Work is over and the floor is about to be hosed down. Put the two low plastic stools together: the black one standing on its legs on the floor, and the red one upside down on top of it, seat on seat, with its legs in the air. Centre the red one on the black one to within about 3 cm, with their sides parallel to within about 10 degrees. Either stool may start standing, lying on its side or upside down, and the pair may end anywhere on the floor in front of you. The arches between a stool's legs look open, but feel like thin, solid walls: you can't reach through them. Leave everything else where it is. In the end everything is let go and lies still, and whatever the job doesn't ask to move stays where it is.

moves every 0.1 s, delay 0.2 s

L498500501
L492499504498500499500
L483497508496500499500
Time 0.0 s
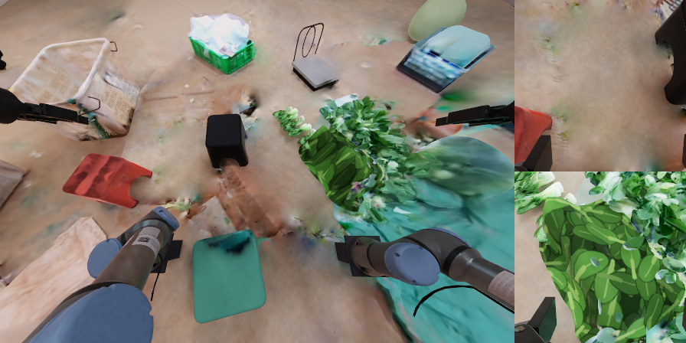C566 R644584321502587550600500497087 L367585326499588548600502498088

L473496513494501498500
L464496516493501497500
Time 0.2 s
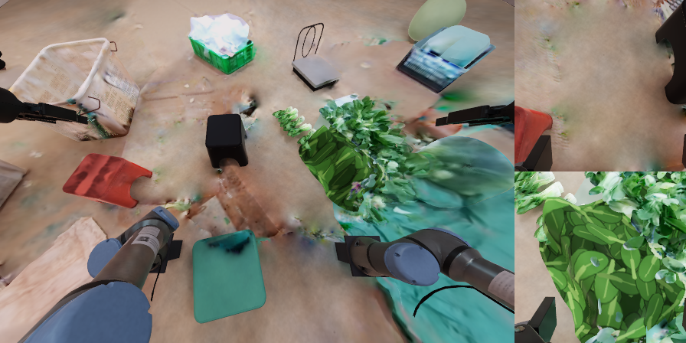C566 R644584321502587550600500497087 L365584327499588547600502498088

L455498520491502496500
L446500522490502495500
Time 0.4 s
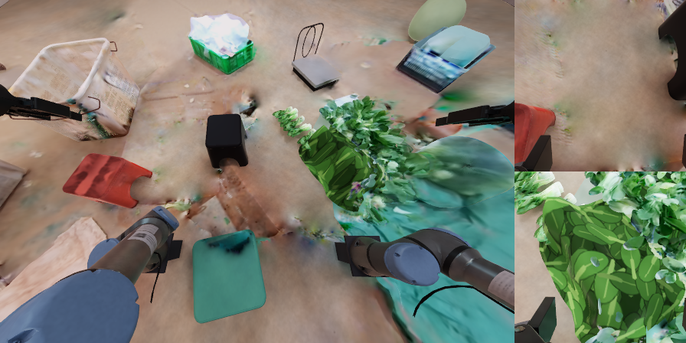C566 R644584321502587550600500497087 L360584330501590544600501497088

L438505524489503494500
L430510524488503492500
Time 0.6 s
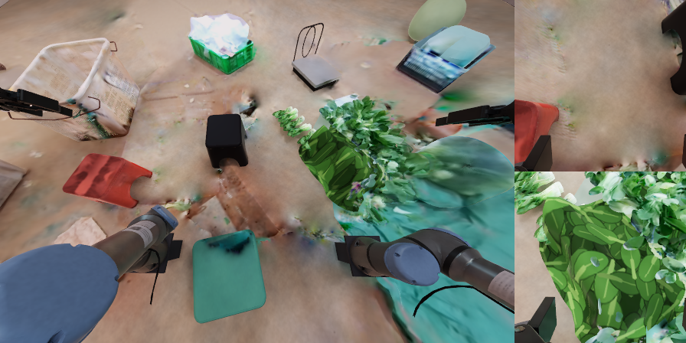C566 R644584321502587550600500497087 L349583334505593537600497496088

L424517524487503491500
L418524523487503490500
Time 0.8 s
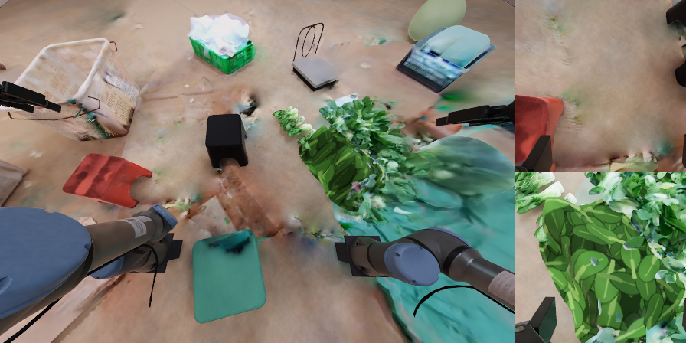C566 R644584321502587550600500497087 L340584338508594532600493495088

L415532520488504490500
L412541516489505488500
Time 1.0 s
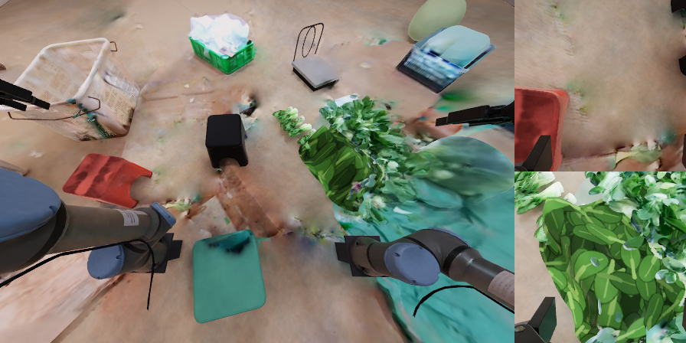C566 R644584321502587550600500497087 L326587342514596524599487493088

L412550511489505487500
L413557506490504486500
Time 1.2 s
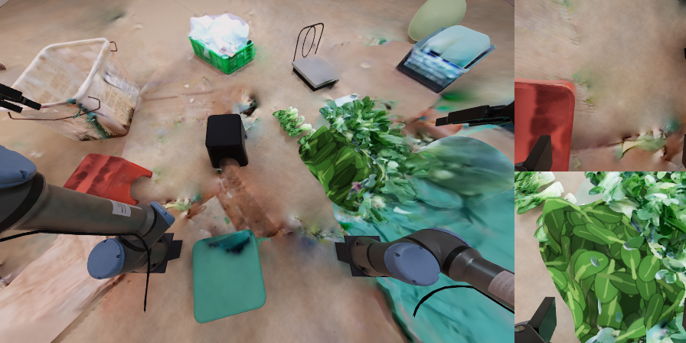C566 R644584321502587550600500497087 L311593346521596516598480492088

L417563500490504486500
L421569494492505485500
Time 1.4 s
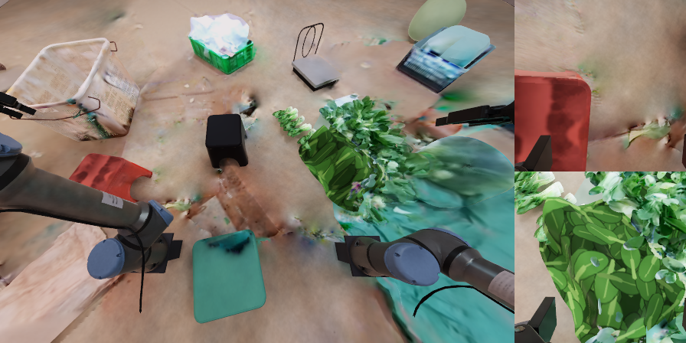C566 R644584321502587550600500497087 L295602348530595509595471491088

L428574489493505485500
L436575485494504485500
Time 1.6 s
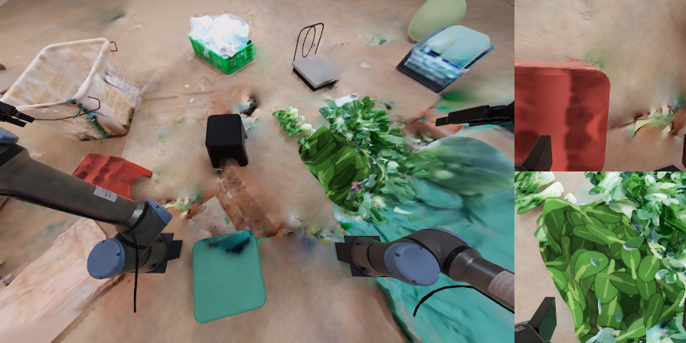C566 R644584321502587550600500497087 L280614348538592502592462490088

L445574482495504486500
L453573479496504486500
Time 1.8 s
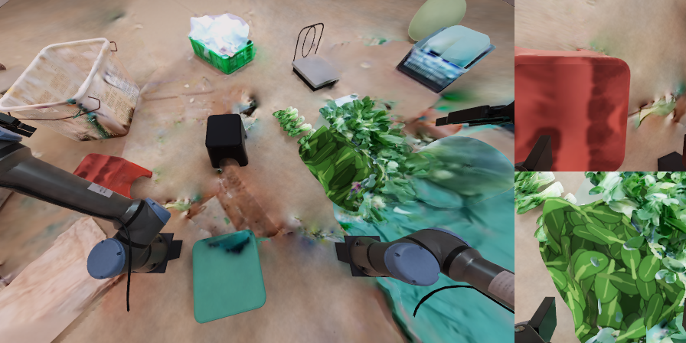C566 R644584321502587550600500497087 L267627346547588497588453489088

L461569478497503487500
L469562478498502488500
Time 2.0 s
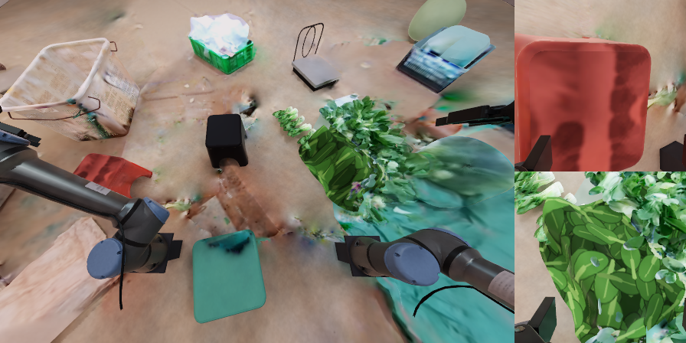C566 R644584321502587550600500497087 L258641342554584493583445489088

L476555480499502489500
L483544482499502491500
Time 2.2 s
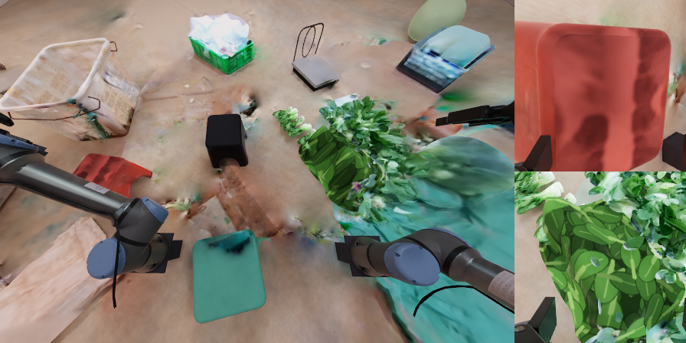C566 R644584321502587550600500497087 L251653338561579490578439489088

L488533487499501494500
L494520491499501497500
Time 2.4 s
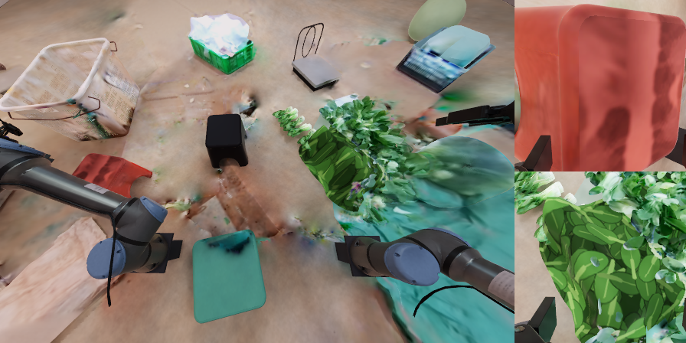C566 R644584321502587550600500497087 L247662335566575489574433488088

L497510496
L499503499
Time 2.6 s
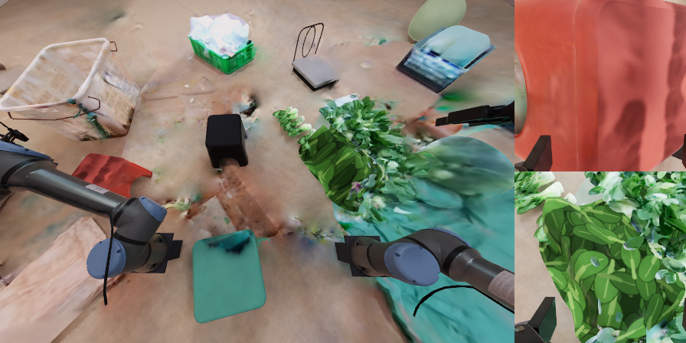C566 R644584321502587550600500497087 L245668332568572488571431488088

hold
hold
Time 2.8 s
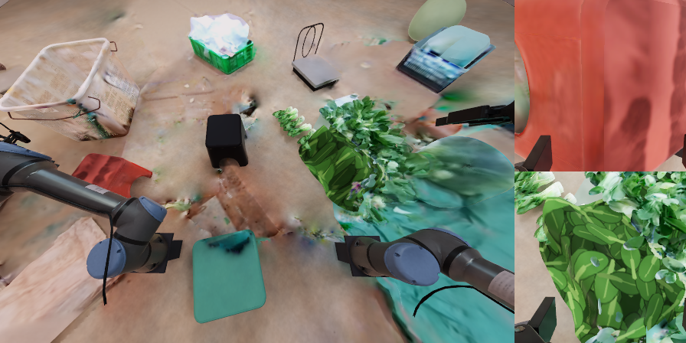C566 R644584321502587550600500497087 L244669332568572488571431488088

hold
hold
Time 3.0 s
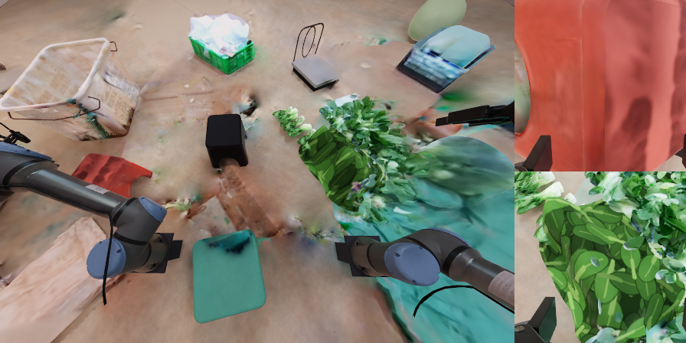C566 R644584321502587550600500497087 L244669332568572487571431488088

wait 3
L502504500
L507516500
L515530499
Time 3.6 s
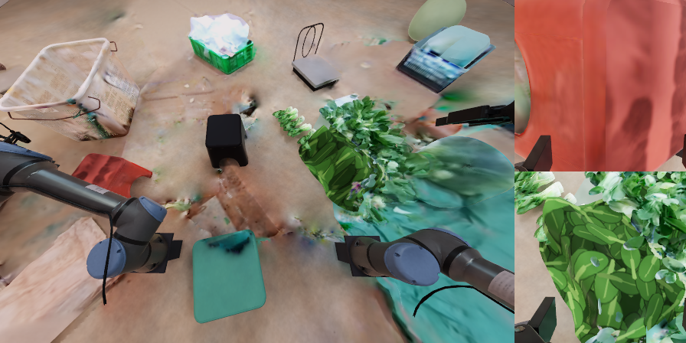C566 R644584321502587550600500497087 L244669332568572487571430488088

L523538498
L529540495
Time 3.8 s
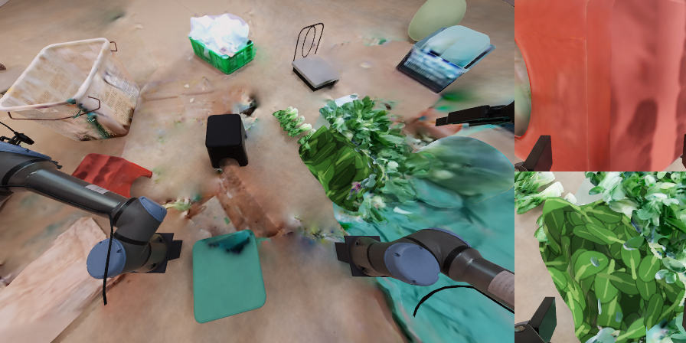C566 R644584321502587550600500497087 L246673332569572487570430488088

L529536494
L522524495501501500500
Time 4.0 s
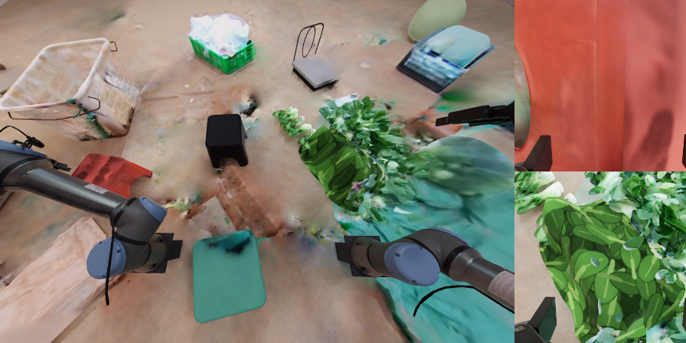C566 R644584321502587550600500497087 L250681331569572487570430488088

L511510498
L503501500
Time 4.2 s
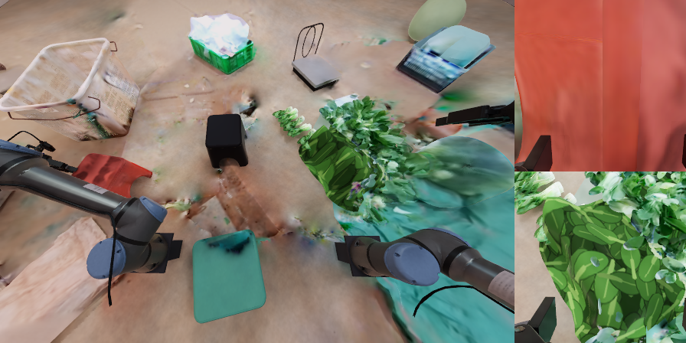C566 R644584321502587550600500497087 L255687330569571487570430488088

L500498501
L500498501
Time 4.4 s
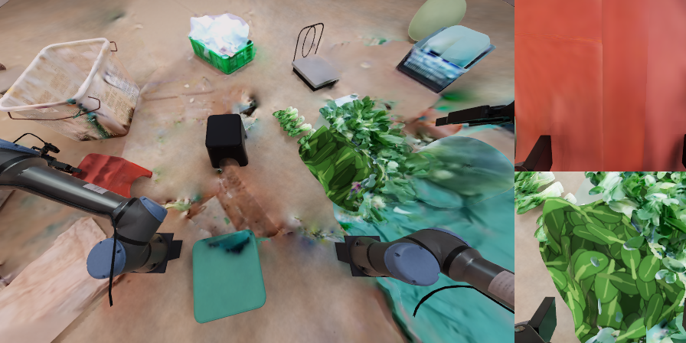C566 R644584321502587550600500497087 L257689329569571487570430487088

L500498501
hold
hold
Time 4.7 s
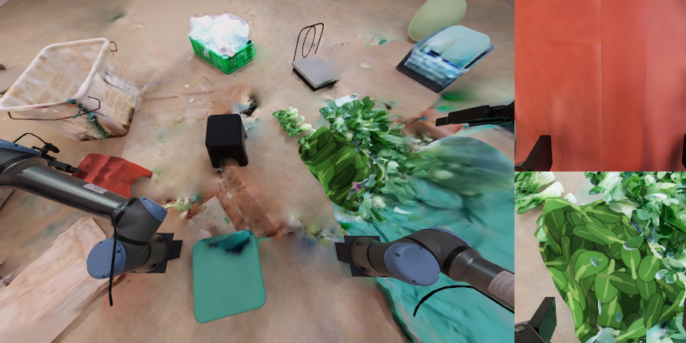C566 R644584321502587550600500497087 L257689330569571487570430487088

hold
hold
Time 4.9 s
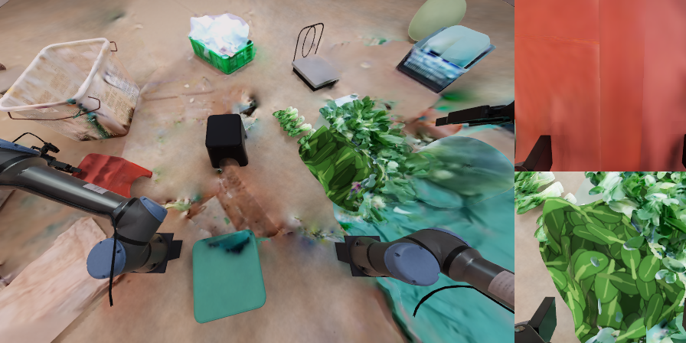C566 R644584321502587550600500497087 L257689330569572487570430487088

L515484497501500507500
L529468495502500514500
L539462493503500520500
L535470494504500521500
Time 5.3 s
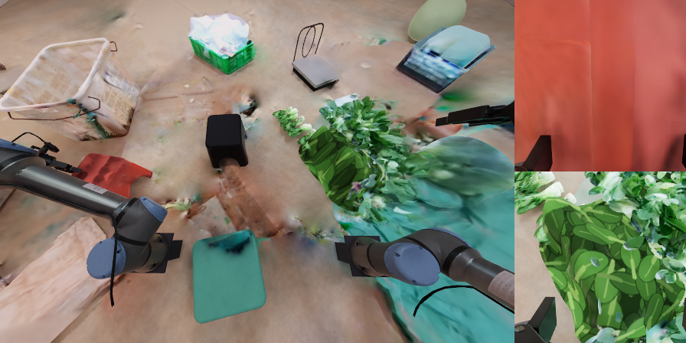C566 R644584321502587550600500497087 L260686329565575488573433486088

L534477493504500521500
L533477493504500521500
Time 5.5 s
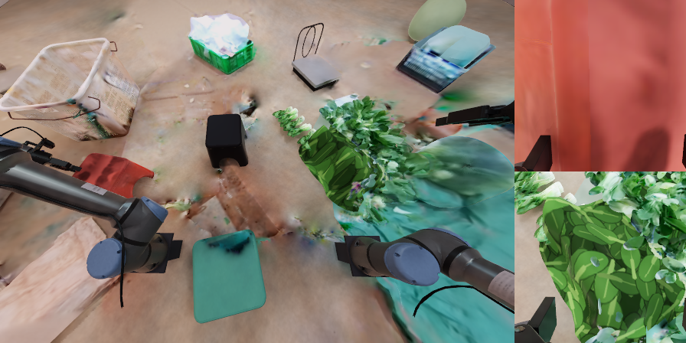C566 R644584321502587550600500497087 L267679328555583490581444485088

L521487495502500513500
L509494498501500506500
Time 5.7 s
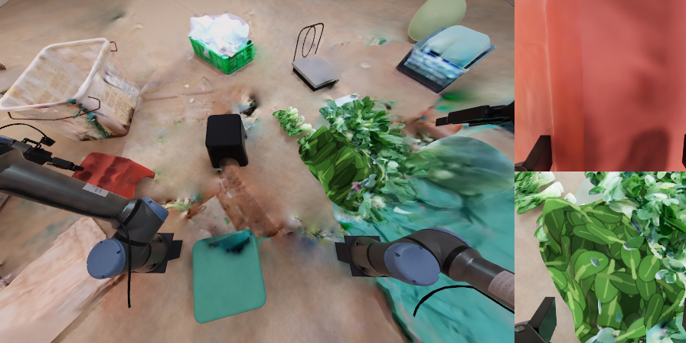C566 R644584321502587550600500497087 L273675327543590492588456483088

hold
hold
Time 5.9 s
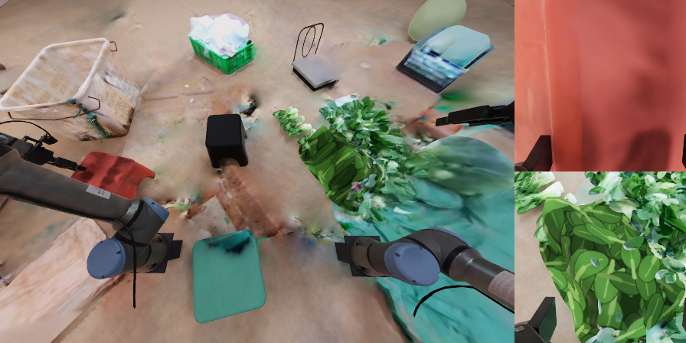C566 R644584321502587550600500497087 L277672326536593494592464483088

hold
hold
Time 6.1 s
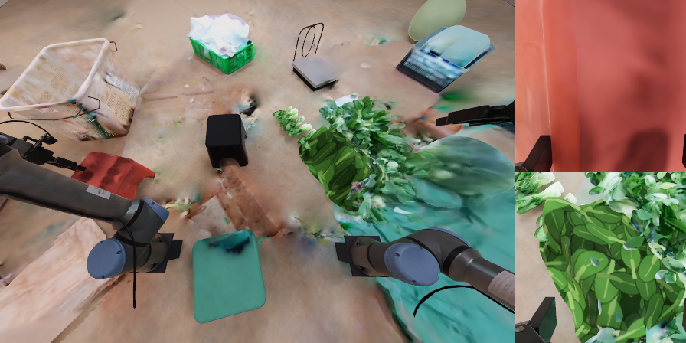C566 R644584321502587550600500497087 L276672326536593494592464483088

L496504500499500496500
L491507501498500493500
L487510502498500491500
L487510503498500491500
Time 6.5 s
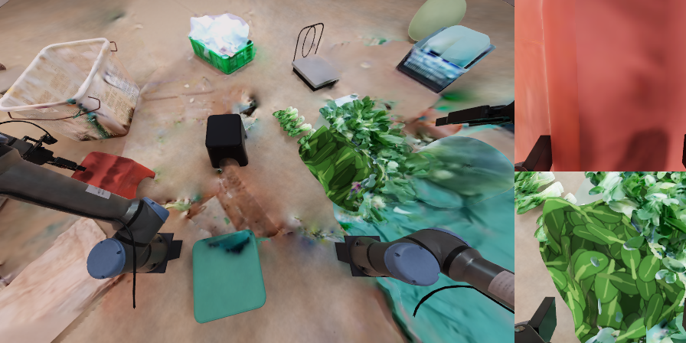C566 R644584321502587550600500497087 L276673326538592493591462483088

L487509502499500491500
L487509503499500491500
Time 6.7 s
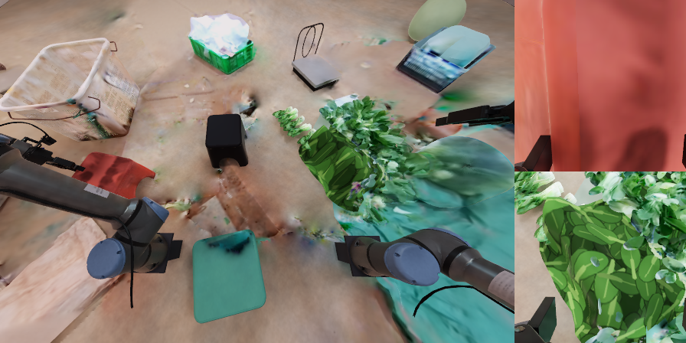C566 R644584321502587550600500497087 L273674327543590492589457484088

L487509502499500492500
L487509503498500492500
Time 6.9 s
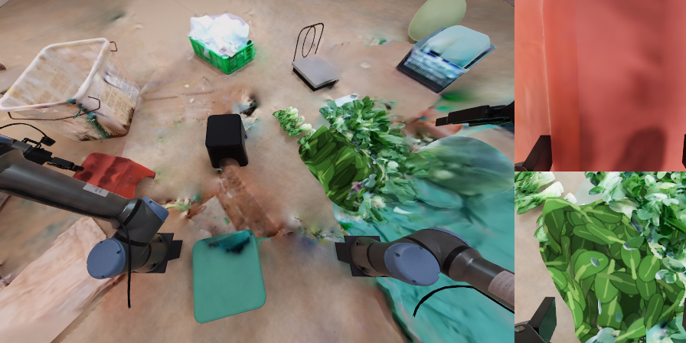C566 R644584321502587550600500497087 L271676327548587491586451484088

L488509502498500492500
L489509502499500493500
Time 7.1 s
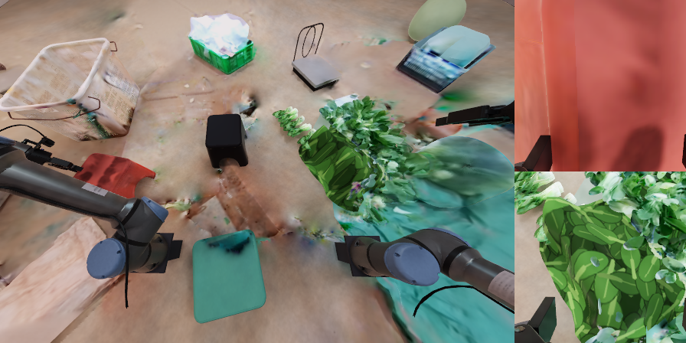C566 R644584321502587550600500497087 L269678328552585490583447484088

L490508501499500494500
L491507501499500495500
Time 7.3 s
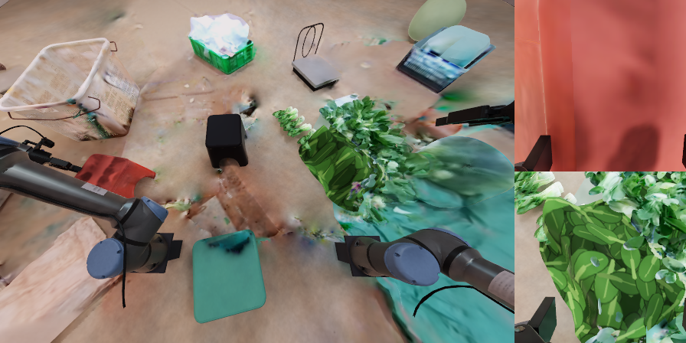C566 R644584321502587550600500497087 L267679328556582489581443485088

L493508501499500496500
L495509501500500496500
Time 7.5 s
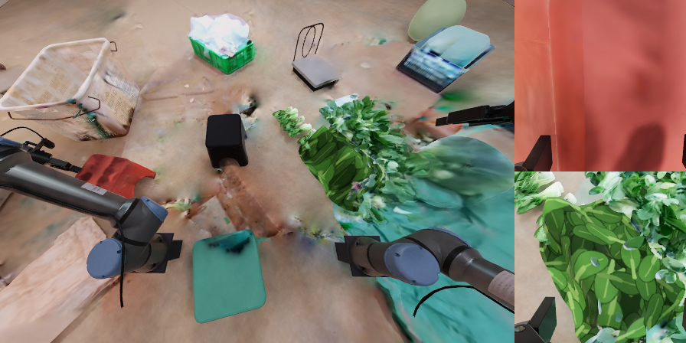C566 R644584321502587550600500497087 L264681328560579489578439486088

L495508501500500497500
L495507501500500497500
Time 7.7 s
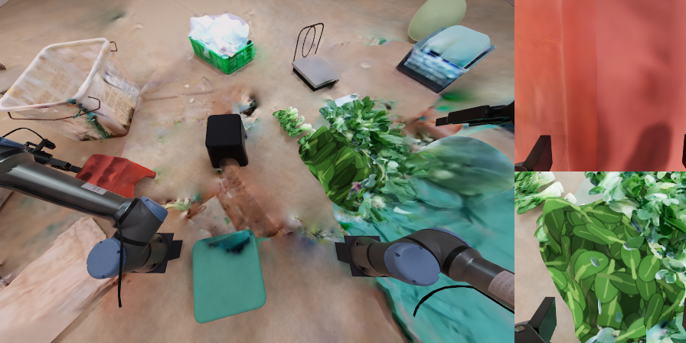C566 R644584321502587550600500497087 L264682328561578488577438486088

L496506500499500498500
L497506500499500498500
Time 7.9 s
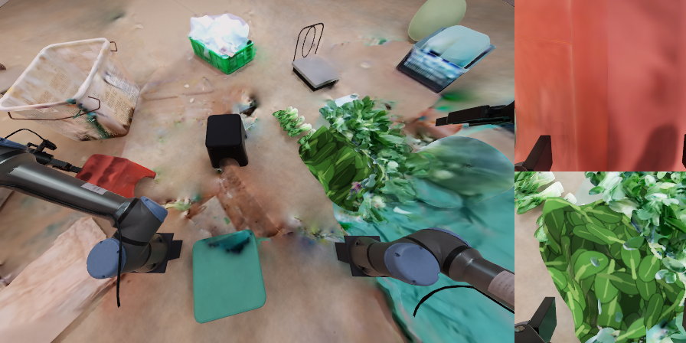C566 R644584321502587550600500497087 L263683329563577488576436486088

L497505500499500498500
L497505500
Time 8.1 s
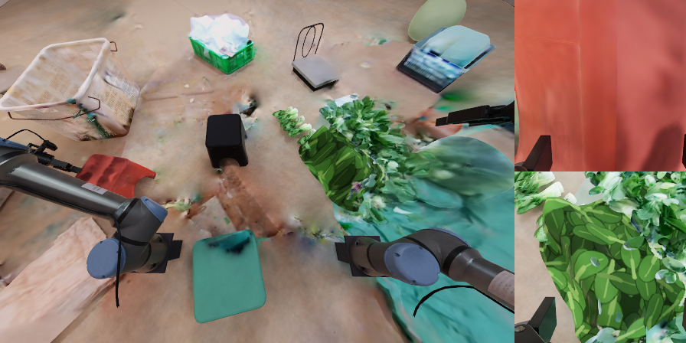C566 R644584321502587550600500497087 L262684329564576488575435486088

L497505500500500498500
L497504500
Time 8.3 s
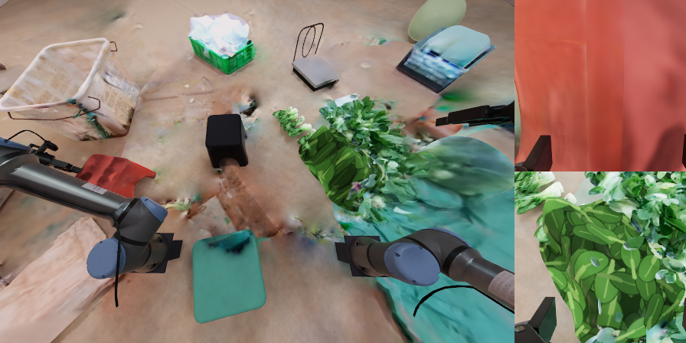C566 R644584321502587550600500497087 L262685329564575488574434486088

L497504501
L498503500500500499500
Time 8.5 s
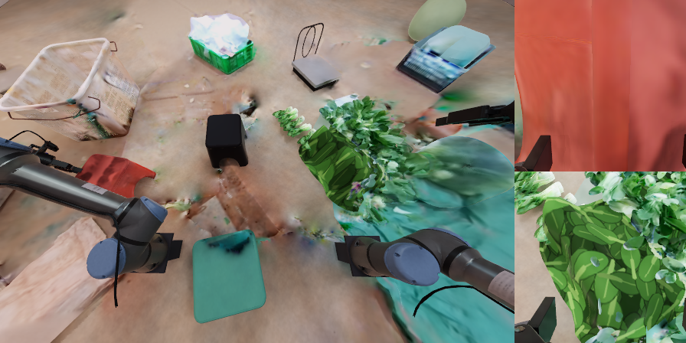C566 R644584321502587550600500497087 L261685329565575487574434486088

L498504500
L498503500500500498500
